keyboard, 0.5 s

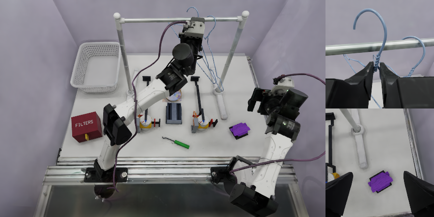R 416 681 423, 10 50 86, 99 0 -12, 86. L 118 473 619, 17 -29 94, 98 -5 -19, 14. Camera 956, 0 87 50, 100 0 0

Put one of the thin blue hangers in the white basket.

L> d3 r8 s2 l1 x14
